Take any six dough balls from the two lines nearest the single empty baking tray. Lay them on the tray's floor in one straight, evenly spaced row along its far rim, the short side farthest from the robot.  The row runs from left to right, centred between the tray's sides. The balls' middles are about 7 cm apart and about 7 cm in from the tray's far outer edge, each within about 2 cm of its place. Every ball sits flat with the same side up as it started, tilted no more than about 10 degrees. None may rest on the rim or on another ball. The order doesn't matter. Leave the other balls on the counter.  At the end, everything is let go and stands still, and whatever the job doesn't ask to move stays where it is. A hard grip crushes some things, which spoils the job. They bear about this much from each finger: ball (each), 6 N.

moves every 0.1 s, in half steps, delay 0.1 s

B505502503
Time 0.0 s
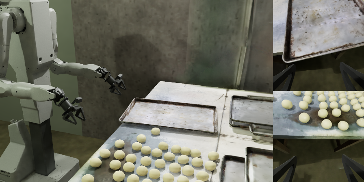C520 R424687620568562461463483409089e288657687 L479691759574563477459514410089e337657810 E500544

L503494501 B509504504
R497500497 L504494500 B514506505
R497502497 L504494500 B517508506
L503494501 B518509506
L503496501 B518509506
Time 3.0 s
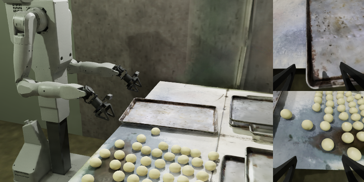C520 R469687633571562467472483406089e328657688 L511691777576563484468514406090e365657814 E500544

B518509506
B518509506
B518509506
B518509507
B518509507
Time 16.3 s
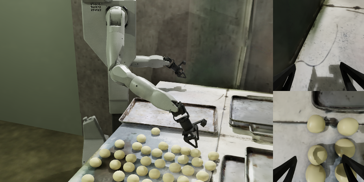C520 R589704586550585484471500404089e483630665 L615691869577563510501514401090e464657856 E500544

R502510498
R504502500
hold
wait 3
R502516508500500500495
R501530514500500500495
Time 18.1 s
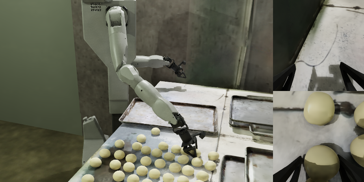C520 R589721589551585486471501404068e494631669 L615691869577563510501514401090e464657856 E500544

R500498498498500500495
R500498498500500500495
hold
hold
hold
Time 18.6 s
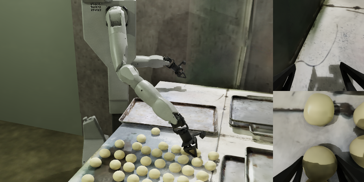C520 R590721589551585485472501404060e494631669 L615691869577563510501514401090e464657856 E500544

hold
R500502500500500500494
R500502500500500500494
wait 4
R496502502500502500505
R496502502500502500505
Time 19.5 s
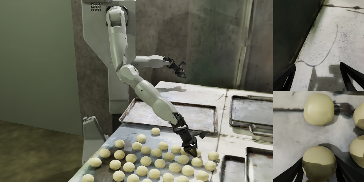C520 R590721589551585485472500404055e494631669 L615691869577563510501514401090e464657856 E500544

hold
hold
hold
hold
R500500500500500500493
R500500500500500500493
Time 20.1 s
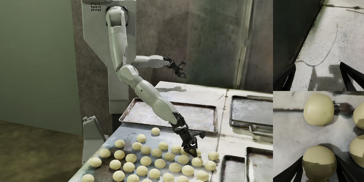C520 R590721589551585485471500404058e494631670 L615691869577563510501514401090e464657856 E500544

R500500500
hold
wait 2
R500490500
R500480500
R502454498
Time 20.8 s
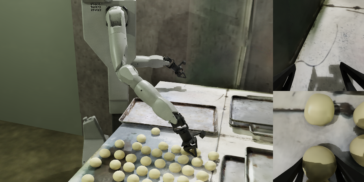C520 R589720589551585485471501404054e492631669 L615691869577563510501514401090e464657856 E500544

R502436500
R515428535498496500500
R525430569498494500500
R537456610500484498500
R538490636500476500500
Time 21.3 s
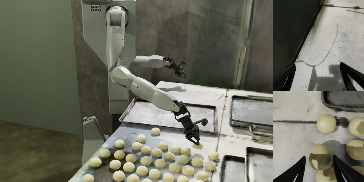C520 R594704597552584485473500404053e482634670 L615691869577563510501514401090e464657856 E500544

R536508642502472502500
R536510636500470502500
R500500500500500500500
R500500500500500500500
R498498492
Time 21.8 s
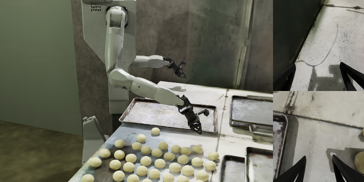C520 R600705621553585495488502401052e477638675 L614691869577563510501514401090e464657856 E500544

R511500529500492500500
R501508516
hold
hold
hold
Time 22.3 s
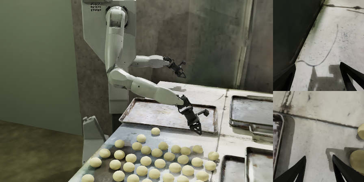C520 R600704622553585495489500401052e477638674 L614691869577563510501514401090e464657856 E500544

R499500488500502500537
R493502474500504500537
R486504447500508500523
R481502423500512500505
R478500405500516500500
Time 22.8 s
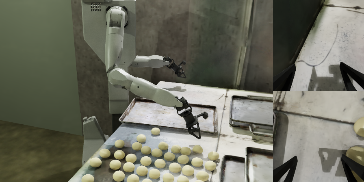C520 R597707616551586493486501401087e478637673 L614691869577563510501514401090e464657856 E500544

R480496401500518498500
R486496417500516498500
R489500435500512498500
R496498458500506498500
R497498472
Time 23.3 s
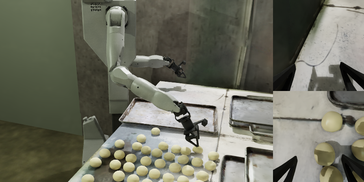C520 R592707596550586487474501404088e483633669 L614691869577563510501514401090e464657856 E500544

R499498486
R500496492
R504496498
R504498498
hold
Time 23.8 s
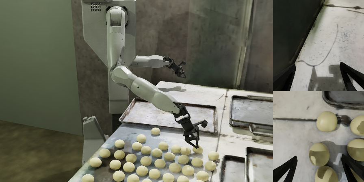C520 R592707594550585487473501404088e484632668 L614691869577563510501514401090e464657856 E500544

hold
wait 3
R502510498
R504520494
R502536494
R500546494
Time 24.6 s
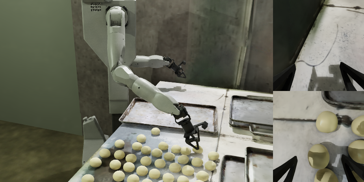C520 R592710593551585487473501404088e486632668 L614691869577563510501514401090e464657856 E500544

R498546496
R500540498
R502530498
R500522498
R498508494
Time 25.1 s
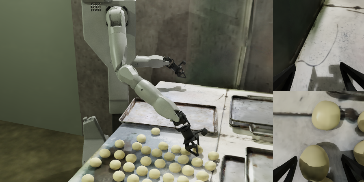C520 R592719592551585487473501404088e493631669 L614691869577563510501514401090e464657856 E500544

R496500490
R495492488
R495486486
R495482484
R495480486
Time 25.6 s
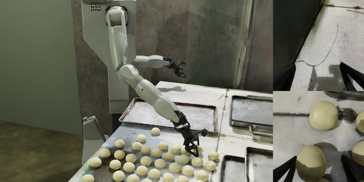C520 R592718590551585487473502404088e494630669 L614691869577563510501514401090e464657856 E500544

R495472488
R494468490
R494460498
R498452504
R498464504
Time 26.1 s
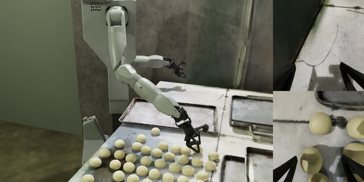C520 R593710589551585487473502404088e490629667 L614691869577563510501514401090e464657856 E500544

R496482502
R494494500
R492500498
R494502498
R496502498
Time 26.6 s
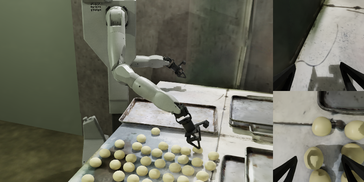C520 R593705589552585487474502404088e487629666 L614691869577563510501514401090e464657856 E500544

R496502498
hold
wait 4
R488500503
R476500507500502500500
R449504516
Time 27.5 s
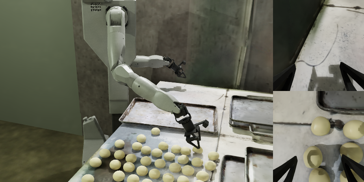C520 R592704589552584486473501404088e485630666 L614691869577563510501514401090e464657856 E500544

R427512527498502502500
R425516529
R429518529
R451512522
R471506513
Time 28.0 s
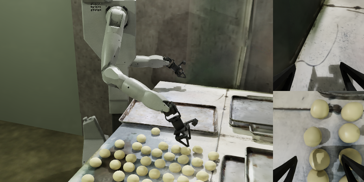C520 R577705593551585485471500404088e469634669 L614691869577563510501514401090e464657856 E500544

R488504505
hold
R502498500
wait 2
R506514500500500500495
R510528498500500500495
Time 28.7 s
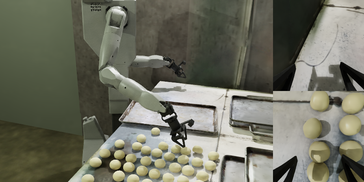C520 R574707594550585485471500404087e466635670 L614691869577563510501514401090e464657856 E500544

R512550499500500500495
R510562498500500500495
R504554498500500502495
R502542500500500502495
R500528500500500500495
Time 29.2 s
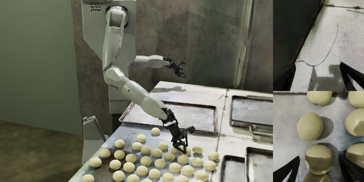C520 R576717594550585485471500404077e472635671 L614691869577563510501514401090e464657856 E500544

R502520500500500500495
R500512500500498500495
R500506502500498500495
R500502502498500500495
R500504502500500502495
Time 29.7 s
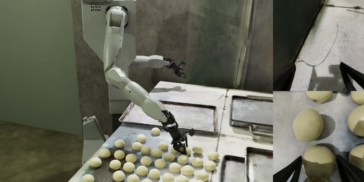C520 R576720594551585485471500404067e474636671 L614691869577563510501514401090e464657856 E500544

R498504502500498502495
hold
R500504502
R498504502
hold
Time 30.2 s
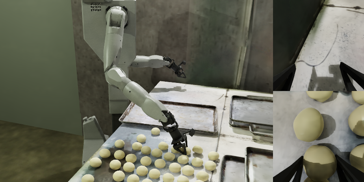C520 R576721594550585485471500404061e474636672 L614691869577563510501514401090e464657856 E500544

hold
hold
R502500502500500500493
R500500500500500500493
hold
hold
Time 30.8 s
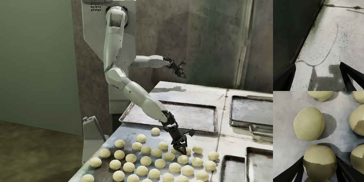C520 R576721594550585485471500404056e474636672 L614691869577563510501514401090e464657856 E500544

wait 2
R500490500
R500480500
R502454502
R502434500
R515430533
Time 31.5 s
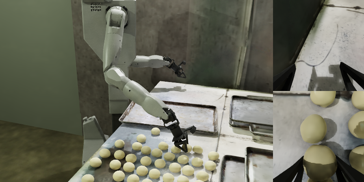C520 R577715595550585486472501404056e472636672 L614691869577563510501514401090e464657856 E500544

R529432567498496500500
R547456610502486498500
R548486630504478498500
R550500632502472500500
R551498626500470498500
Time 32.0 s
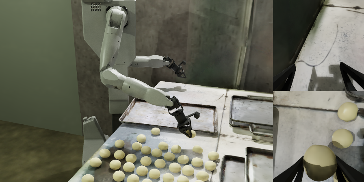C520 R586704616552585490482500402056e466638674 L615691869577563510501514401090e464657856 E500544

R549498620500468500500
R551494618500468500500e509490484
R555490618500464498500e517484477
R559484615500462496500
R563480609498462496500
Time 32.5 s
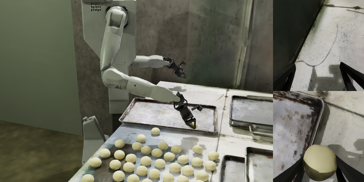C520 R596707649550586508512502401056e467637674 L614691869577563510501514401090e464657856 E500544

R567478611498462496500
R565482619500462496500
R565482617500462496500
R565482615500464496500
R567480613500464496500
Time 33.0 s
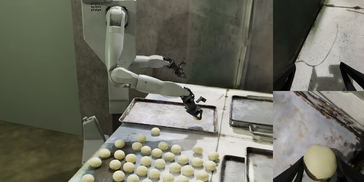C520 R609706681545586525546502411056e479636673 L614691869577563510501514401090e464657856 E500544

R569482613498466496500
R569482615500468496500
R569480617500470496500
R569482623502470496500
R569484625502474496500
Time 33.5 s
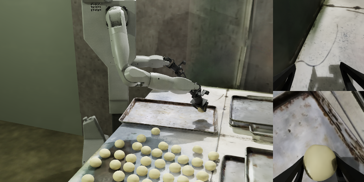C520 R622706710536586536570501429056e497636678 L614691869577563510501514401090e464657856 E500544

R569486623502478498500
R567498625502488498500
R567510627502496496500
R546540594
R525562563
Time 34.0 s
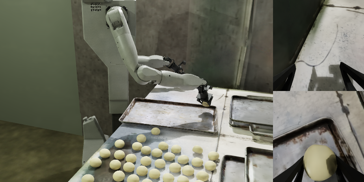C520 R636708739532585541579500439056e514638694 L614691869577563510501514401090e464657856 E500544

R513560523
R506554496
R502532496
R502518498
R502508498
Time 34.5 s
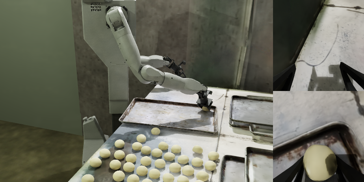C520 R638720745532585542579501439056e519640704 L614691869577563510501514401090e464657856 E500544

R502506498
R502504498
R502504498
R500504496
hold
